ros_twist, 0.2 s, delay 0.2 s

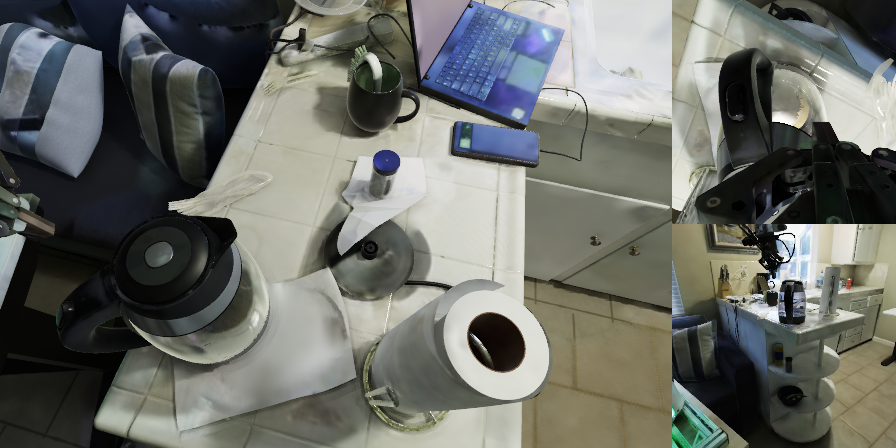R 554 -23 561, 23 -1 -97, -20 98 -6, 0. Camera 834 -187 876, 2 45 -89, 100 -3 1

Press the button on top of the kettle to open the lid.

twist: {linear: {x: 0.072, y: -0.021, z: 0.027}, angular: {x: 0.05, y: -0.16, z: -0.01}}
gripper: {position: 0.000}
